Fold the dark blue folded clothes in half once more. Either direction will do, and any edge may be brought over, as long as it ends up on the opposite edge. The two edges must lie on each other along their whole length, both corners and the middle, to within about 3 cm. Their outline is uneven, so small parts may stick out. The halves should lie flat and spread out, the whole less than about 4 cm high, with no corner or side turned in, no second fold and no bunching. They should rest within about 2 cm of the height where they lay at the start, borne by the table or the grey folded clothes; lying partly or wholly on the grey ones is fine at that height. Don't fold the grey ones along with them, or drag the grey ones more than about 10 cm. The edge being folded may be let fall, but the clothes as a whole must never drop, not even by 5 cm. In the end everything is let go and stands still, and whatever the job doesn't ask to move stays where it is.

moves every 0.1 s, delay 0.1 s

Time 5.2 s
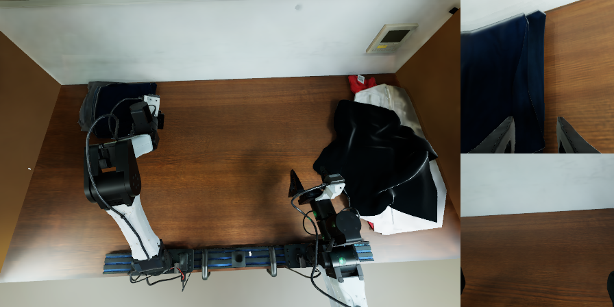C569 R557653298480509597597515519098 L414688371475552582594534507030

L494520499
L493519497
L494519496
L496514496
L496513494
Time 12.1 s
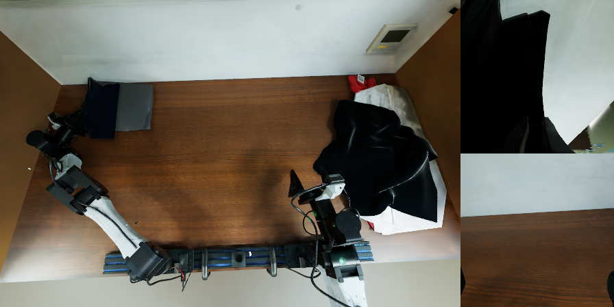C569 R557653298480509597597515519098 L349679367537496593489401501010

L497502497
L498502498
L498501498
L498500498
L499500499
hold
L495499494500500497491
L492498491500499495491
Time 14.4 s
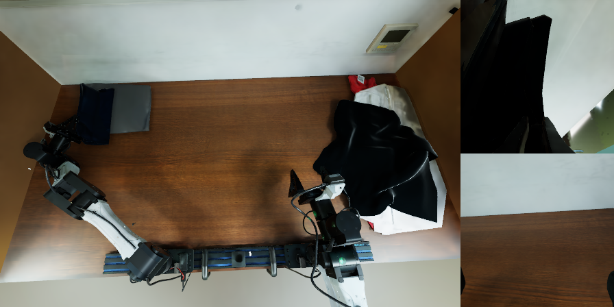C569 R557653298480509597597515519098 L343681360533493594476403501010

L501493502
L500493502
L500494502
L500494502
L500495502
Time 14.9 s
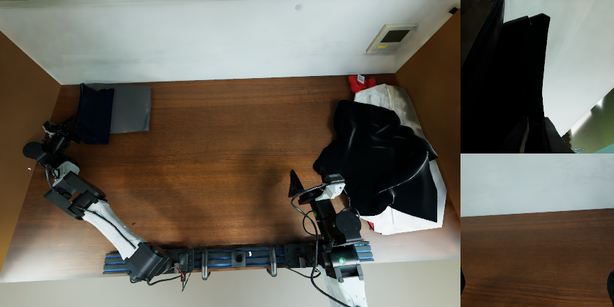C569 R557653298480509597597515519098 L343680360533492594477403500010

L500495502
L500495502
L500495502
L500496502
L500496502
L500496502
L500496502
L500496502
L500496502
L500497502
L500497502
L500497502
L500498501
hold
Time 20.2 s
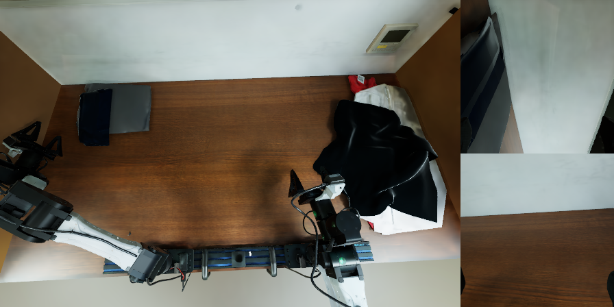C569 R557653298480510597597515519098 L336662335514506599508400505095

L499513496499498507500
L500526498497499500500
L500524498497499498500
L500523498497499497500
L500520498498499497500
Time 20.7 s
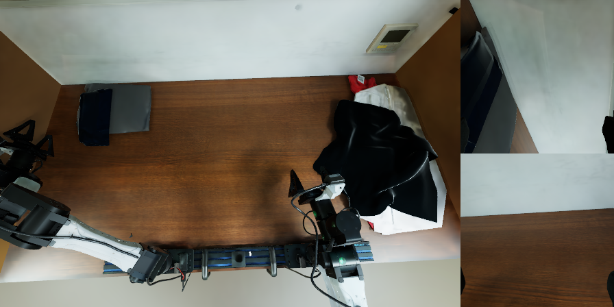C569 R557653298480510597597515519098 L336658333511507599521402505097

L500517499498500497500
L499515499499500497500
L499511499
L499506500
hold
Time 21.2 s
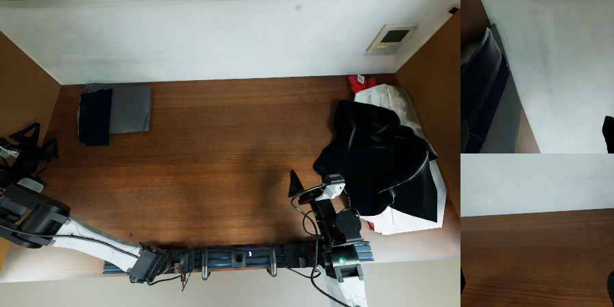C569 R557653298480510597597515519098 L336663333510509599519402507097

hold
hold
hold
hold
hold
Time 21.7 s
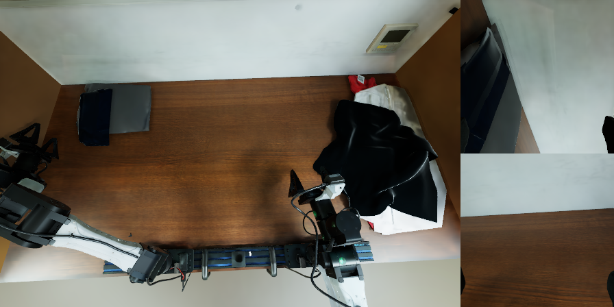C569 R557653298480510597597515519098 L336663333510508599518402506097

hold
hold
hold
hold
hold
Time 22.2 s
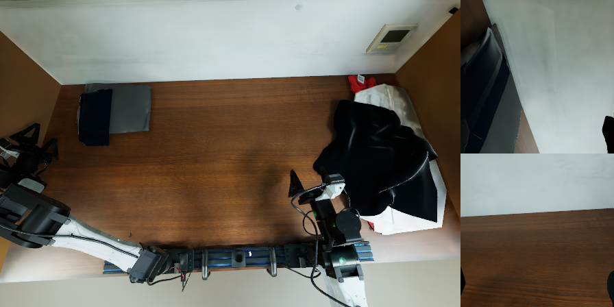C569 R557653298480510597597515519098 L336663333510508599518402506097

hold
hold
hold
hold
hold
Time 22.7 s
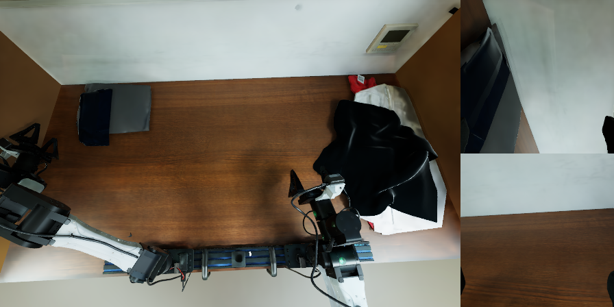C569 R557653298480510597597515519098 L336663333510508599518402506097

done
